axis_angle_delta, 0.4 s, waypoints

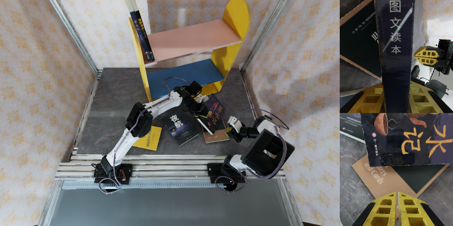R 201 -331 65, 36 56 -75, 83 -55 -1, 0. L 280 -204 106, -30 -71 -64, -32 -56 76, 15. Camera -112 1 854, 48 0 -87, -1 -100 0

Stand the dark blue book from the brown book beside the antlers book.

right rotation: -0.99 -0.12 0.09 0.1
left position: 0.1 -0.3 0.5; rotation: -0.80 -0.53 -0.28 1.9; gripper: 0.0
